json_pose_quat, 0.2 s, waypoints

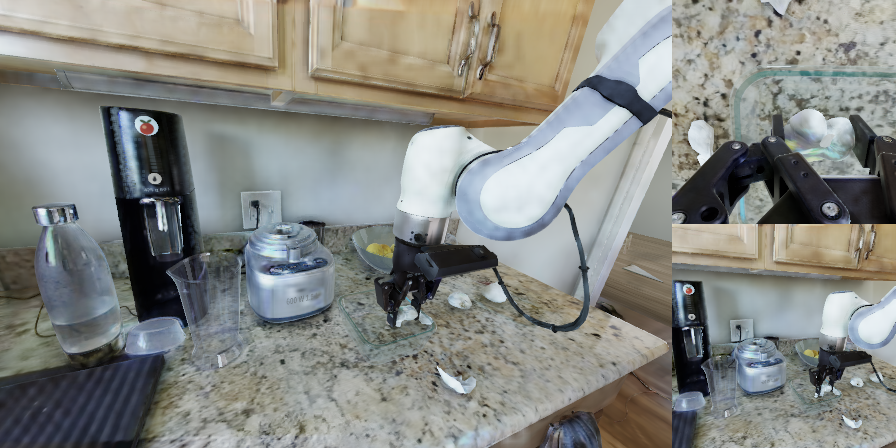R 495 325 73, 0 -1 -100, 0 100 -1, 51. Camera 187 621 389, 86 -39 -31, -40 -92 5
{"arm": {"position": [0.495, 0.325, 0.073], "rotation": [0.002, 0.000, 1.000, -0.003], "gripper": 0.051}}

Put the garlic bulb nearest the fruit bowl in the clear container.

{"arm": {"position": [0.499, 0.331, 0.046], "rotation": [0.002, 0.001, 1.000, -0.002], "gripper": 0.010}}
